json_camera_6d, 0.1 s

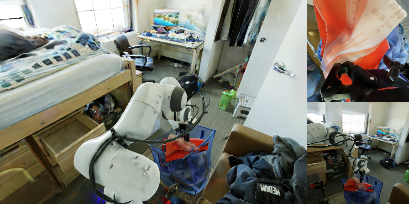R 229 294 1179, 5 92 38, -18 -37 91, 89. Camera 1526, 0 -81 -59
{"arm": {"position": [0.229, 0.294, 1.179], "rotation": [-0.982, 0.113, -0.149, -0.181, -0.365, 0.913], "gripper": 0.089}}

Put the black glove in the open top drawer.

{"arm": {"position": [0.225, 0.257, 1.161], "rotation": [-0.982, 0.114, -0.149, -0.180, -0.360, 0.916], "gripper": 0.089}}
